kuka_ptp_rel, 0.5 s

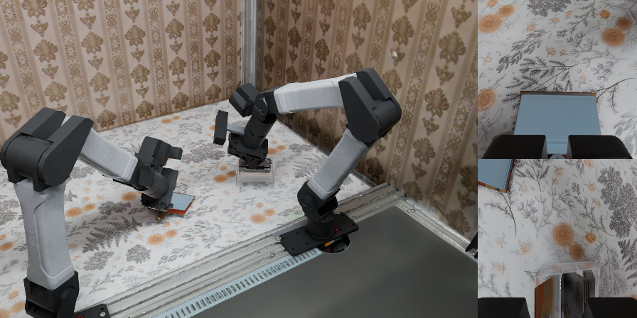R joints 18 66 42 -39 0 -45, 242 -261 82, 44 14 -89, 81 -48 33, 15. L joints -54 100 49 3 -8 -8, 251 -4 14, 51 -46 -73, -67 -74 0, 0. Camera -630 252 762, 74 -39 -55, -47 -88 0

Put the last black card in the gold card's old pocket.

R: PTP_REL {A1 0.16, A2 0.34, A3 -0.18, A4 0.54, A5 0.05, A6 0.13}
L: PTP_REL {A1 0.04, A2 0.10, A3 0.12, A4 -0.02, A5 0.03, A6 0.03}
